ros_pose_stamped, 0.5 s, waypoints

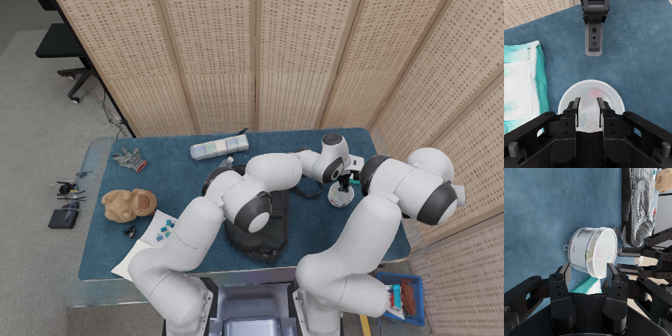R 386 -513 98, 27 77 -59, 18 56 81, 47. L 425 -418 114, -13 -41 -90, -95 32 -1, 21. Camera -96 2 1160, 51 0 -86, 0 -100 0
right_pose: {position: {x: 0.3855, y: -0.5127, z: 0.0978}, orientation: {x: 0.141, y: 0.879, z: 0.448, w: 0.079}}
right_gripper: {position: 0.0465}
left_pose: {position: {x: 0.4246, y: -0.4178, z: 0.1137}, orientation: {x: 0.566, y: -0.795, z: 0.131, w: 0.175}}
left_gripper: {position: 0.0212}

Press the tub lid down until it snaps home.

right_pose: {position: {x: 0.3820, y: -0.5172, z: 0.1164}, orientation: {x: 0.143, y: 0.877, z: 0.452, w: 0.077}}
right_gripper: {position: 0.0601}
left_pose: {position: {x: 0.4350, y: -0.3800, z: 0.1658}, orientation: {x: 0.565, y: -0.797, z: 0.127, w: 0.173}}
left_gripper: {position: 0.0596}
